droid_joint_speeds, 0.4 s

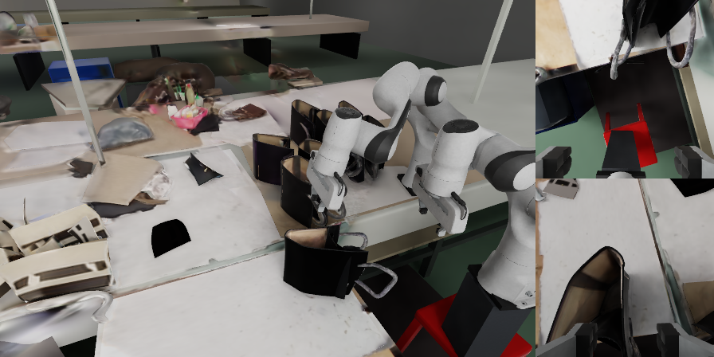R joints 32 42 12 -68 -15 121 84, 617 191 293, 22 7 -97, 13 -99 -4, 45. L joints 0 -38 1 -160 -1 119 44, 320 306 301, -4 -2 -100, 3 -100 2, 78. Camera 820 966 867, -6 -85 -53, -100 7 0

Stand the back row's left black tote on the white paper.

[0.00, 0.00, 0.00, 0.00, 0.00, 0.00, 0.00, 0.42, 0.00, 0.00, 0.00, 0.00, 0.00, 0.00, 0.00, 0.01]
